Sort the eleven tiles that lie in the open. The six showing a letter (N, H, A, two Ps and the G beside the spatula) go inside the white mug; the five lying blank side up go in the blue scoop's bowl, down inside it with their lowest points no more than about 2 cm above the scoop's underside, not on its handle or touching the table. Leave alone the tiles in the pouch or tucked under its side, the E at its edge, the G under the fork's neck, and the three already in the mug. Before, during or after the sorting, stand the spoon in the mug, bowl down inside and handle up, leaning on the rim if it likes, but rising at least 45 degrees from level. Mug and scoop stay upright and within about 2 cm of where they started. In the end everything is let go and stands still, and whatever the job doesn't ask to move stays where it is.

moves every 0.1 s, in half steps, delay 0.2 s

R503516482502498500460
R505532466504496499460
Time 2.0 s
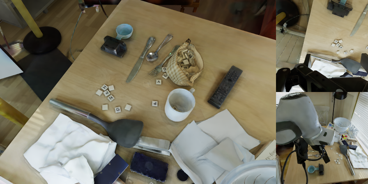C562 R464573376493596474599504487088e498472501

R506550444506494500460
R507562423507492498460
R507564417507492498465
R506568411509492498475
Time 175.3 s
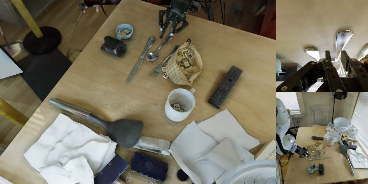C562 R527648390459570442583502444024e505493435

R514514487
R514512487
R514512487
R511512490
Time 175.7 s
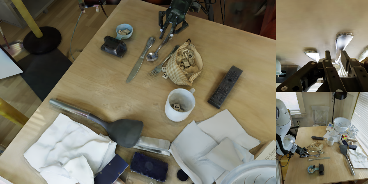C562 R527648390459570442583502444024e504495433

R505510495
R502508499
R502502500
hold
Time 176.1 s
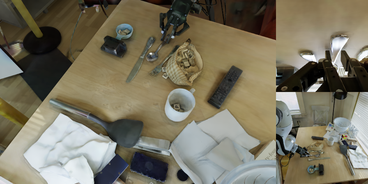C562 R529650388460570441583500444024e502496431

hold
hold
hold
R500498502500500500476
R500498502500500500476
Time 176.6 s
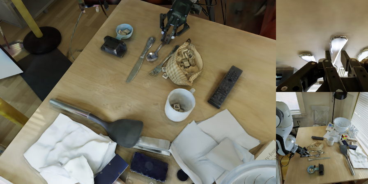C562 R529650388460570441583500444024e502497431

R500498502500500500479
R500498502502500500485
R500498502502500500486
R500498502502500500486
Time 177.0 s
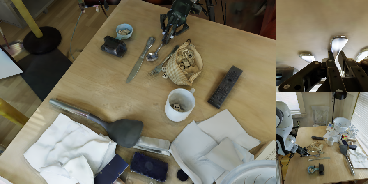C562 R529650388460570441583500444015e502497431

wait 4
R500476502
R500452502
R499414496507500496490
R497380489510500492490e490396634
R491354471520500487490e495380674
R484340459527500482490
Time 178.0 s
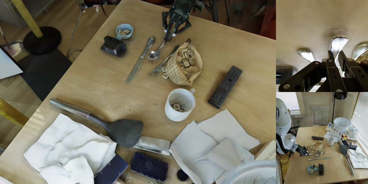C562 R532646388462574445583500444015e502492436

R479346443532498481490
R480382449520498487490
R485400447518496488490
R491434463515498491490
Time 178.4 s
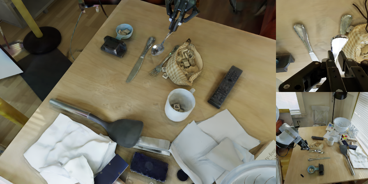C562 R533626382471586458582500443015e501479457

R496440450523498489490
R495456455518498492490
R501448432528498487490
R503452424531498485490
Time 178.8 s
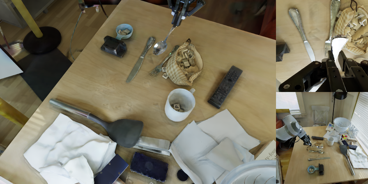C562 R533614375478591466582499443015e505475467

R503456416535500484490
R507466415537500483490
R513478419540500479490
R516486420543500478490
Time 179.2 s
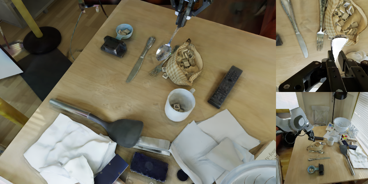C562 R534604363485596475583498444015e504475466

R519488418543500476490
R514498444536500480490
R517498442536500480490e447562400
R517496442538500479490e456570398
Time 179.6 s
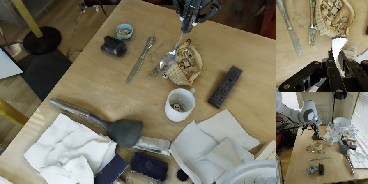C562 R536598350493599488583499444015e497479455

R518486430540500479490
R513494448533500484490
R511500443536500482490
R508506446536500482490
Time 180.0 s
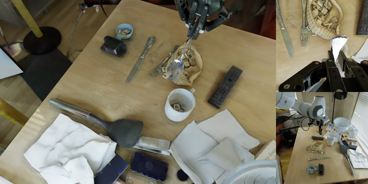C562 R538594340502600499583498444015e491486444

R508504444537500485490
R505510458530500487490
R503516464530500489490
R501520471527500490490
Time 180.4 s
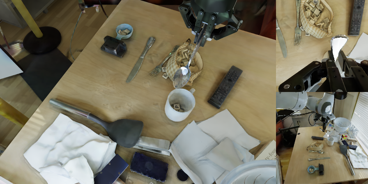C562 R541590331509599509583498444015e490495434

R498518475527500490490
R495520478525500492490
R491522485522502493490
R490528491520502495490
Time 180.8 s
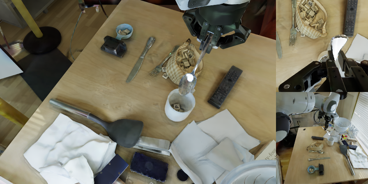C562 R543589325514598516583497444015e491504426

R489532495519502497490
R486536497517500498490
R486538498517500498490
R484536504516500500490
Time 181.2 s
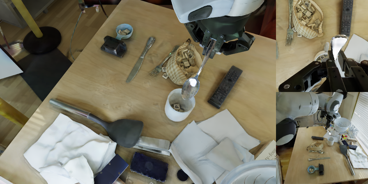C562 R544588322517597519583496444015e493509422

R481534510516500502490
R480532513516500502490
R480530515514500503490
R477528517514502503490
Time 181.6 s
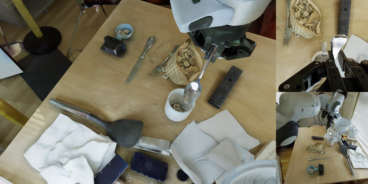C562 R545590320518596520583496444015e494513419

R477528517514502503490
R480526515512502503490
R487520509508500502490
R497510505
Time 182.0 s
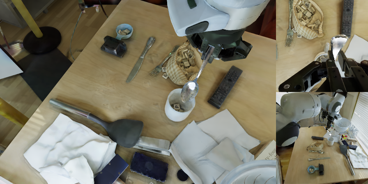C562 R543591321517596523583498444015e494514419

hold
R501496502
R500494502
R498496501
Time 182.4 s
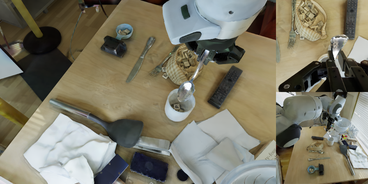C562 R542594322517595526583500444015e494516418

R496498501
R495498503
R495498503
R495498503
R495498503
R495498503
R495500503
R495500503
R497502503
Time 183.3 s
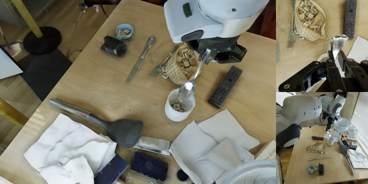C562 R542593321517595526583500444015e494516418

R497502503
R497502503
hold
hold
hold
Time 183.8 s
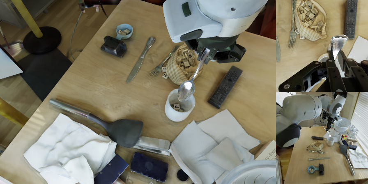C562 R542593322517595526583500444015e494516418

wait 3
R500524494
R499546489
R498574485
R501592480
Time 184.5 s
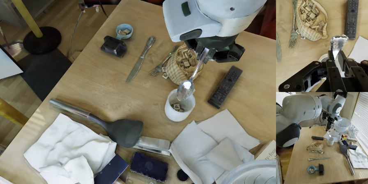C562 R541594322516595526583501444015e494516418

R505588481
R509582482
R510570484
R512560485
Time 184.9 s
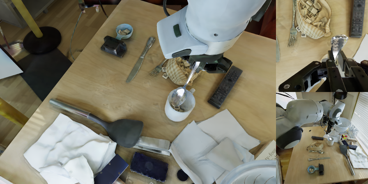C562 R539604322515595527583502445015e493519417

R512542485
R512536486
R512534486
R512534486
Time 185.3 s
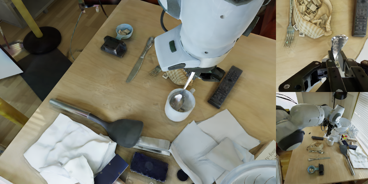C562 R539612322515595527583502445015e493522415

R511534488
R514528487
R514528487
R514528487
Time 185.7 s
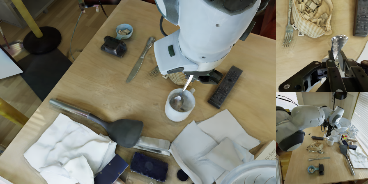C562 R539614322515595527583502445015e493523415

R511532488
R511528488
R511524488
R512518486
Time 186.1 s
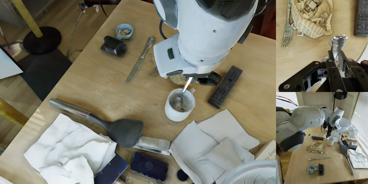C562 R539617322515595527583502445015e492523415

R512514486
R511512488
R511508490
R508502492
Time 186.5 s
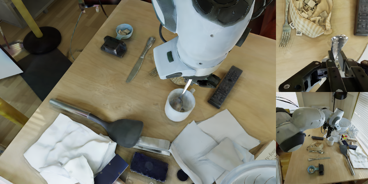C562 R539619321516595526583501444015e492524414

R506498493
R503498495
R501498496
hold
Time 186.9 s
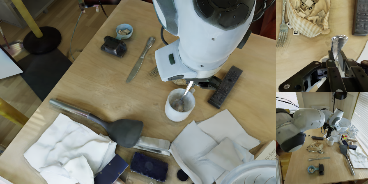C562 R541619321517595525583500445015e493525414

hold
R499498504
R499498504
R499498506
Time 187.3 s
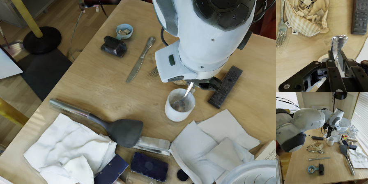C562 R541619320517595525583500444015e493526414

R499498506
R499498506
R499498504
R499498504
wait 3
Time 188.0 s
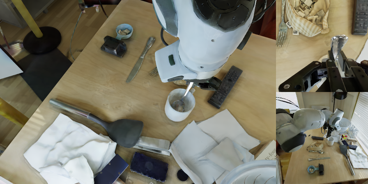C562 R541620320517595526583500444015e493526414

R500498500500502500525
R500498500500502500525
R500498500500502500525
R500498500500502500516
R500498502502502500507
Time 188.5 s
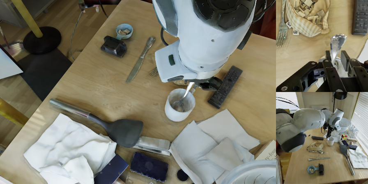C562 R541619320517595526583500444029e493526414

hold
hold
hold
hold
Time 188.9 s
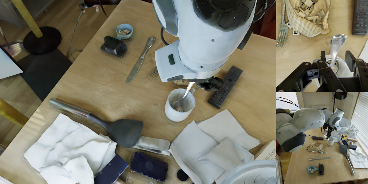C562 R540619320517595526583501444041e493526414

hold
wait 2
R502478499500500498531
R502454499500500498531
R502416500499500498527
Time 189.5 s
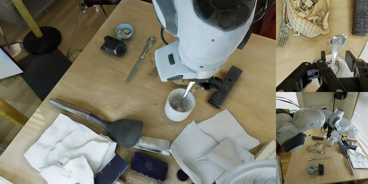C562 R540619320517595526583501444042e493525414

R499384504498500500518
R496368517500500500509
R494364530
R495406528
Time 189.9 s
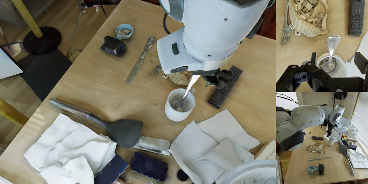C562 R541609320516595526583501444071e494523415

R496448522
R497486518
R500506516
R502510515
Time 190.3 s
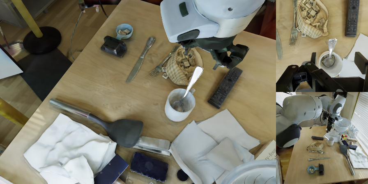C562 R540593321515596525583501444071e494516418

R501506513
R502502509
hold
hold
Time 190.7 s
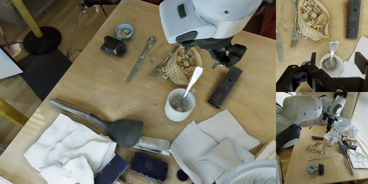C562 R540594323516595527583502444071e493516418

R500496498
R501496496
hold
hold
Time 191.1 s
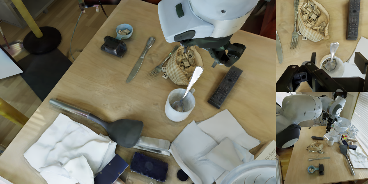C562 R540594323517595527582501443071e492515419

R499504498
R499504498
R499504498
hold
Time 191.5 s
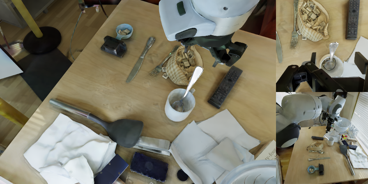C562 R540594323517595526583501444071e492514419

hold
hold
hold
hold
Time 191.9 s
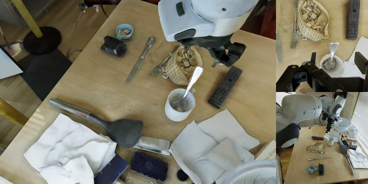C562 R540594323517595526582501443071e492514419

hold
hold
hold
hold
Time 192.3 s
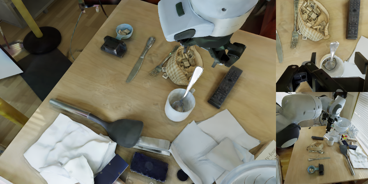C562 R540594323517595526582501443071e492514419

hold
hold
hold
hold
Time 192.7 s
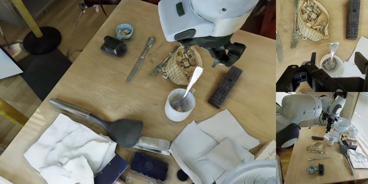C562 R540594323517595526582501443071e492514419

done
